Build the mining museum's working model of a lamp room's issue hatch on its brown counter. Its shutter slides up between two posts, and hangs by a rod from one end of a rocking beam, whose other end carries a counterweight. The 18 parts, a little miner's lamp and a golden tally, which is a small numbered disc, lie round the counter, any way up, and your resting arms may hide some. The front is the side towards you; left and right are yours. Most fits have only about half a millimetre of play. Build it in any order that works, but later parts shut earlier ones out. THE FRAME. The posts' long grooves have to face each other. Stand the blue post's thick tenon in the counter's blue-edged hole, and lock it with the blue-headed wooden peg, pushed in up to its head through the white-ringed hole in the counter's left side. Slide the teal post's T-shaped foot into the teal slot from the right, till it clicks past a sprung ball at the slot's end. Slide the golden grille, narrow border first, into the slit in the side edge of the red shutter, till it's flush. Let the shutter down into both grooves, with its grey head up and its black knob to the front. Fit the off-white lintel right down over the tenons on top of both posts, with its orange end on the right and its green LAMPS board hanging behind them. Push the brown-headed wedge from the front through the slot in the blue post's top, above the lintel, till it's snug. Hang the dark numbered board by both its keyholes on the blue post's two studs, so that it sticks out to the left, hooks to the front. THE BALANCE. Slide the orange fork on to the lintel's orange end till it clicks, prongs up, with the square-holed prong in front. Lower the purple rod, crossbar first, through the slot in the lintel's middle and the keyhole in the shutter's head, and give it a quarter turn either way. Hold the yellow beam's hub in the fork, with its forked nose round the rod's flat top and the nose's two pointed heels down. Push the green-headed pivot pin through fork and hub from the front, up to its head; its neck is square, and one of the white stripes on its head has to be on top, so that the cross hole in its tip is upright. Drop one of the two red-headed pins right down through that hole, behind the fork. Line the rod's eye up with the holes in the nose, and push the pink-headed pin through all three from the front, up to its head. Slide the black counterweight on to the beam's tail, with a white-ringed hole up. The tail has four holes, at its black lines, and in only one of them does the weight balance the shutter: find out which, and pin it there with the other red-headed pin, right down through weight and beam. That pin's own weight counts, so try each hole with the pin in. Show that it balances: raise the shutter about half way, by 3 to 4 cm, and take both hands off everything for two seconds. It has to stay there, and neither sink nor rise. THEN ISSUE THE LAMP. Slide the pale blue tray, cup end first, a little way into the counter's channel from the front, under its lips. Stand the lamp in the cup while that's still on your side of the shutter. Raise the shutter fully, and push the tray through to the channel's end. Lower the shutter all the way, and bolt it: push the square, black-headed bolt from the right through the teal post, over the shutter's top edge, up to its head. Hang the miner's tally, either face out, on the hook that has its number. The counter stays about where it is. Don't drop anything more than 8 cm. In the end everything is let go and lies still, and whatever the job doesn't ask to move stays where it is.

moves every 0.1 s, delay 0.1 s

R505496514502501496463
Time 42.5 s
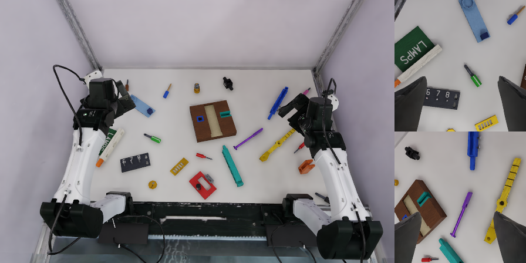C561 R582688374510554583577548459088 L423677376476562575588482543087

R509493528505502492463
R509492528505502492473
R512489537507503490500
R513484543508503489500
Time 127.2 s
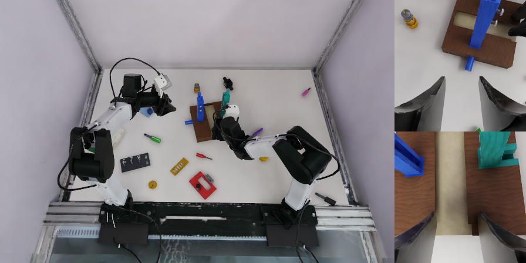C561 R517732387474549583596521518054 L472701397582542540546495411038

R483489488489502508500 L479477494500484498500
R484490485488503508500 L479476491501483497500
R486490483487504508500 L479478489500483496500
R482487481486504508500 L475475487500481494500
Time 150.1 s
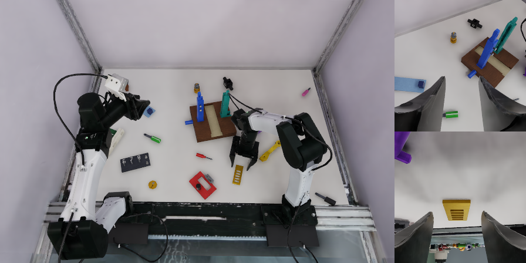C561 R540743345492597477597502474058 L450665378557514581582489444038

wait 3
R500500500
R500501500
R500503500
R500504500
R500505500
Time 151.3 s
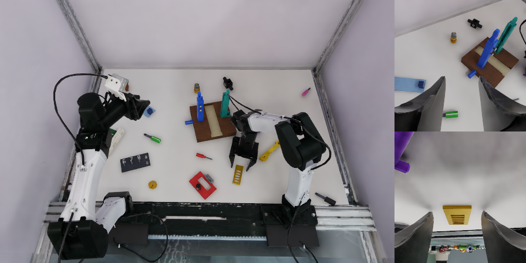C561 R540744345491597477596502474058 L450665378557514581582489444038

R500505500
R500504500
R500503500
R500500500
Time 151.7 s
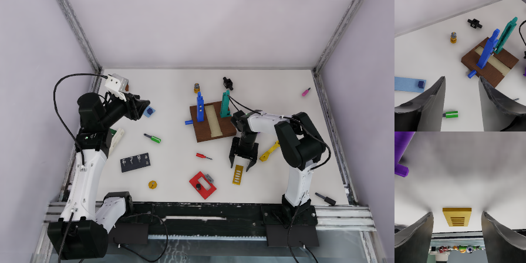C561 R540745345491597477596502474058 L450665378557514581582489444038

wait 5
R500500500500500500460
R500500500500500500460
R500500500500500500460
R500500500500500500470
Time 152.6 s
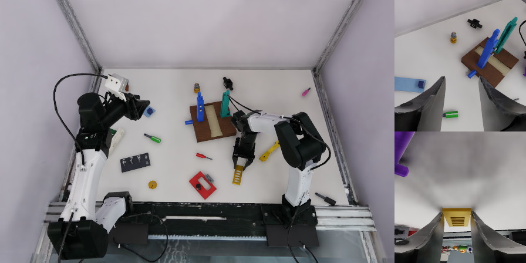C561 R540745345491597477596502474031 L450665378557514581582489444038

R500500500500500500470
R500500500500500500470
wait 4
R502491501500501499490
R503483501500501497490
R502474511508504497490
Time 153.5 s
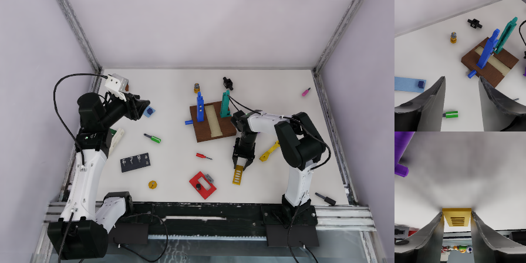C561 R540745344492597477596502474031 L450665378557514581582489444038

R499466523517505498490
R499467532526508499490 L508512501492501499506
R500470536530509499490 L516524502484501499506
R501477535531510498490 L526533503478503499505
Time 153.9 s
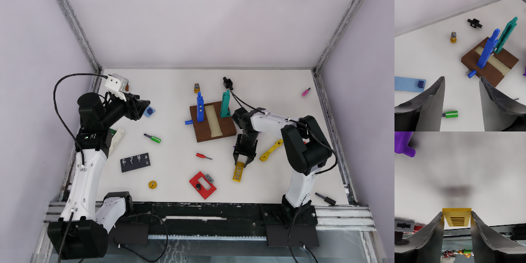C561 R540739348492599488595504469031 L451666378557515581582488444042

R504484531529512497490 L534537500474505500500
R504489525522509498490 L525531499479503500500
R503486528524510500490 L523530495480502501500
R502482531526511501490 L525529493480502502500
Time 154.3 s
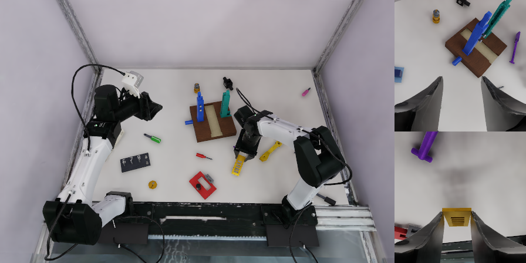C561 R541735353494599508592508462031 L460675379562532572579476443045

R502483527523509501490 L523524493483503502500
R501478529525510502490 L526528491481504504500
R501476532526511502490 L526531488480503505500
R502479527523510502490 L523525489483503505500
